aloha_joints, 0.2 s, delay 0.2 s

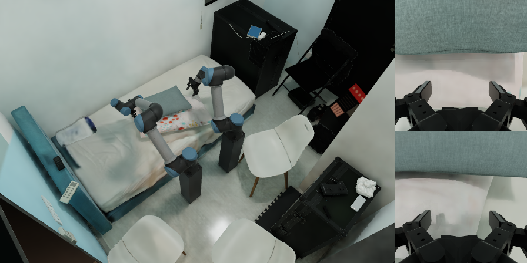R joints -206 -55 107 -134 -58 -114, 617 -261 598, 14 52 -84, 99 -11 10, 85. L joints -178 -41 71 -108 -120 104, 710 286 621, -17 -50 -85, -98 18 9, 85. Camera -857 917 2775, 42 -36 -83, -65 -76 1
[-3.106, -0.710, 1.243, -1.889, -2.092, 1.822, 1.00, -3.598, -0.968, 1.863, -2.339, -1.017, -1.988, 1.00]

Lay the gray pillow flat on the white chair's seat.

[-3.131, -0.715, 1.294, -1.945, -2.098, 1.794, 1.00, -3.562, -0.945, 1.873, -2.392, -1.012, -1.946, 1.00]
